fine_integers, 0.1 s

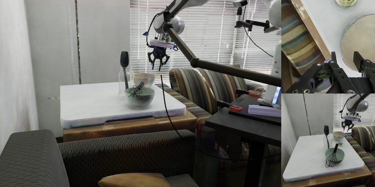R 724 -158 122, 13 8 -99, 85 51 15, 38. Camera -153 1066 405, 61 -74 -28, -77 -63 1
72372,-15777,12193,15136,26610,2019,3780

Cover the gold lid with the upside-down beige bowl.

73112,-15510,8208,15103,26577,2059,3816
